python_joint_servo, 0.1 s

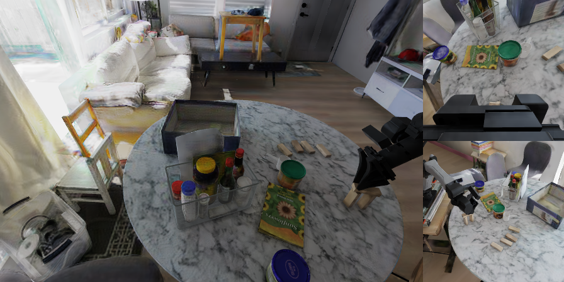R joints -38 128 110 -71 -44 -73, 389 -189 96, 42 55 -72, 63 -75 -20, 24. Camera 370 455 587, 59 -51 -62, -63 -78 5
arm.servo_j([-0.655, 2.238, 1.919, -1.246, -0.763, -1.277])
arm.gripper.move(0.024)

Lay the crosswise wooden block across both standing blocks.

arm.servo_j([-0.656, 2.245, 1.931, -1.265, -0.760, -1.278])
arm.gripper.move(0.056)
